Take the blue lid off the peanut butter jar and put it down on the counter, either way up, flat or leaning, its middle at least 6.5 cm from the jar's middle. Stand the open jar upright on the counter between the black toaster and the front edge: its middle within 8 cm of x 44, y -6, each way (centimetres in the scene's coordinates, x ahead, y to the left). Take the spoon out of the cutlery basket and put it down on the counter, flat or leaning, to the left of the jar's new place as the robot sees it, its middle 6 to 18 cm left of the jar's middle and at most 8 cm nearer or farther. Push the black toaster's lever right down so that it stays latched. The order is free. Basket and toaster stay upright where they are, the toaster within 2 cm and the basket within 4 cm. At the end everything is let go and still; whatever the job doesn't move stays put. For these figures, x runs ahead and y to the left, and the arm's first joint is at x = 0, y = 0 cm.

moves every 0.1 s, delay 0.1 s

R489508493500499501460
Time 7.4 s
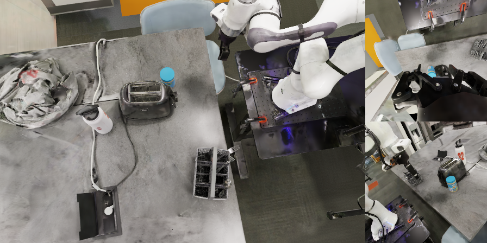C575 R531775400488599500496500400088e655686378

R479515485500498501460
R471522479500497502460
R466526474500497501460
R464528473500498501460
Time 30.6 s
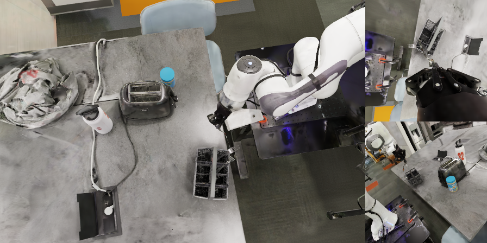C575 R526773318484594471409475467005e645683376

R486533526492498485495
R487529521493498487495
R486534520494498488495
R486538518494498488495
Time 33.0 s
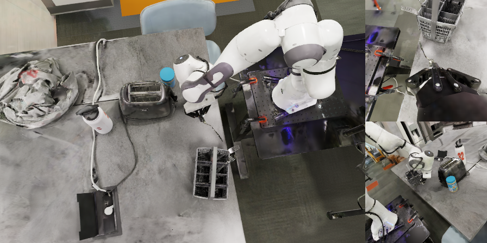C575 R515833340527583451406510467005e580692369

R498537499
R498532499
R498528500
R498525500
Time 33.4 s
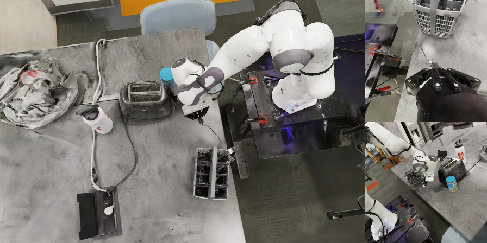C575 R514842340529582450407513467005e572697368

R499521500
R500520500
R501521500
R501522501
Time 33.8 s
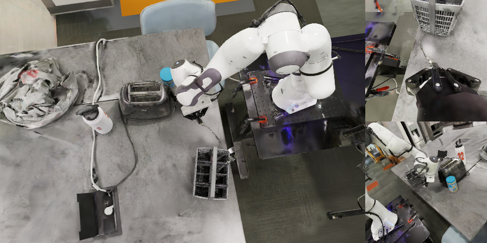C575 R513845340529582450407513467005e570699368

R501524501
R501524501
R501523501
R502521501
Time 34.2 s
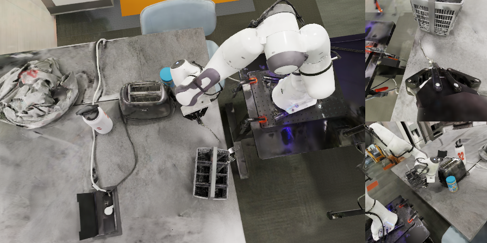C575 R513846340529581449407512467005e569700368

R502520501
R502519501
R502519501
R502517501
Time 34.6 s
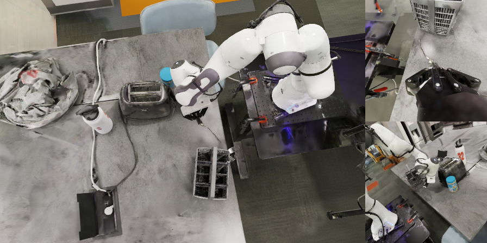C575 R513848340529581449406512467005e568701368

R502513501
R501507500
hold
hold
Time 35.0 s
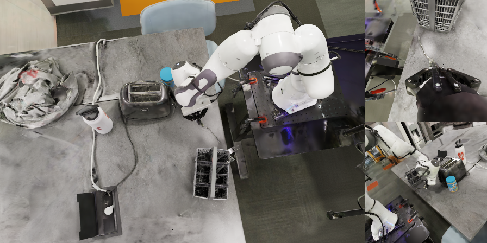C575 R513851340528581448406512467005e566703369

hold
R501500500500500500540
R501500500500500500540
R501499500500500500540
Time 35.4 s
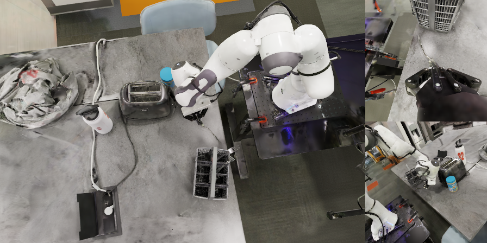C575 R513852340528581449406512467011e566703369

R501495499500500500540
R498479502500500500540
R497465504499500500540
R496451511502503501540
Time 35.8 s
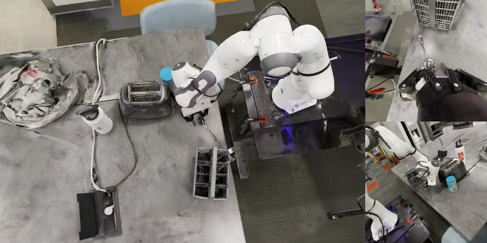C575 R513852341528581449406511467050e566703369

R498439519504507500533
R499429531508512500523
R501424538511516500513
R501424543512518501500
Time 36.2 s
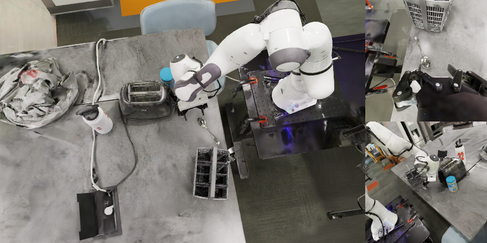C575 R507841346521585451404509475086e573697370

R500427544513520501500
R496434546513520502500
R492441548514521502500
R490453544512518502500
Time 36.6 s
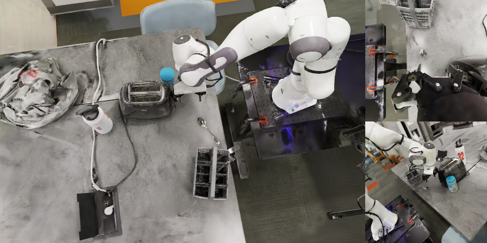C575 R502824359511590458401508492088e585689373

R489463540511516501500
R488470536509514500500
R483477536509513500500
R478481537508512500500
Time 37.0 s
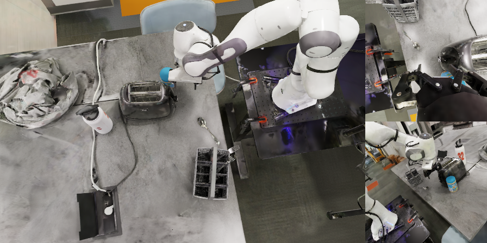C575 R495814372501595467401504510088e592685375

R476484538508512500500
R472492538507510499500
R471498537506509499500
R472503533505508499500
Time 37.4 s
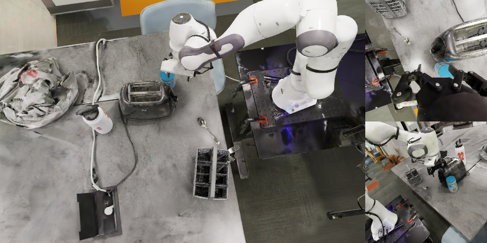C575 R486810383495597475402500522088e590686376

R478503527505506498500
R481505521504505498500
R484505517503504498500
R487504515502503498500
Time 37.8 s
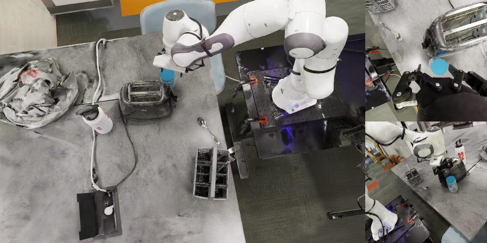C575 R479812390493597478404499527088e583690377

R490503513502502498500
R492501511501502498500
R493499509
R494498508
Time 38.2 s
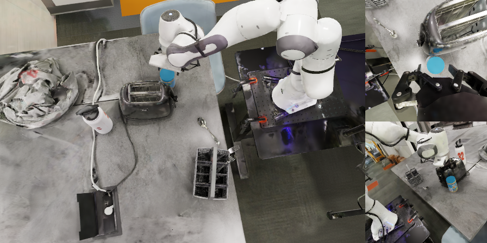C575 R475816393493598480404499528088e579692377

R495497508
R495497507500502499500
R497496505
R499495503
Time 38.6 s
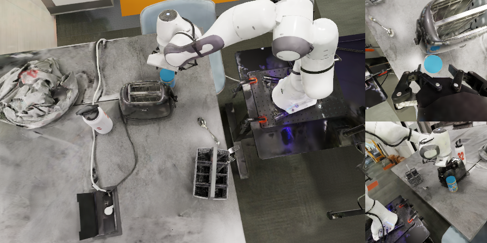C575 R473817395493598481404499528088e576694377

R500493502
R501492501
R501492501
R502492500
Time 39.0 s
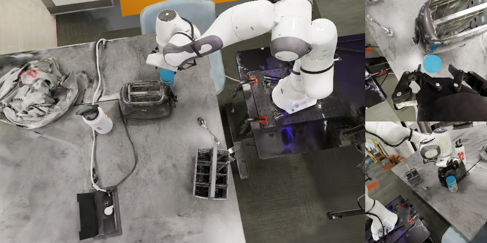C575 R472817396493598481404498529088e576694377

R504494499
R505495498
R504496497
R503496497
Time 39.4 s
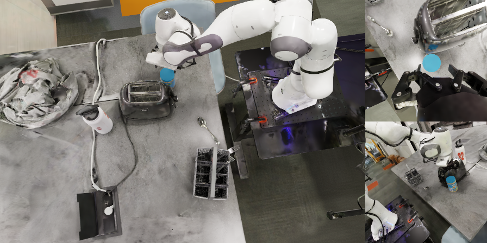C575 R472816396493598481404499530088e576694377

R502497498
R502499498
hold
R502501499
